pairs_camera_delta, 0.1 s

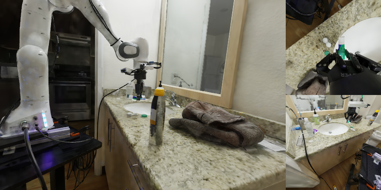R -24 18 859, -6 99 15, 18 -14 97, 34. Camera 242, 5 -99 -15

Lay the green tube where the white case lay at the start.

position x=-25 y=-10 z=+29 rotation rx=-0.2 ry=+2.7 rz=+0.5 grip=-30
